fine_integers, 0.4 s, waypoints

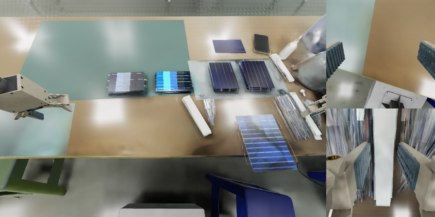R 637 -600 26, 0 0 -100, 9 -100 0, 30. L 580 337 134, 16 6 -98, 34 -94 0, 76. Base. Head 0 62. Camera 382 0 542, 47 0 -88, 0 -100 1
63746,-60049,2581,31368,1392,40,3041,58020,33749,13394,-30547,-5335,-2691,7560,0,0,0,1,10815

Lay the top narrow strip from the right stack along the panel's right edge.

63746,-60049,2581,31374,1394,33,1500,58023,33740,13370,-30555,-5315,-2680,7560,-1,-1,0,0,10792
